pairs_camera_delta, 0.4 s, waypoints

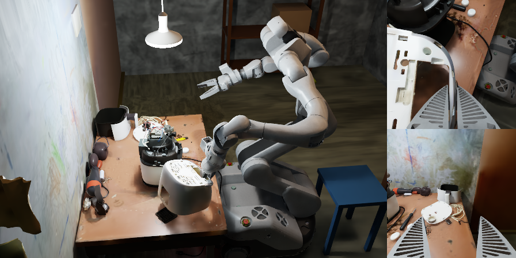R 39 -211 2166, -92 37 14, -10 -57 82, 119. L 54 224 1715, -20 61 77, 87 -26 43, 16. Camera 1269, 0 -83 -56

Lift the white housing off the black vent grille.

L: position x=+83 y=-1 z=+16 rotation rx=+0.9 ry=+2.0 rz=-1.9 grip=-16
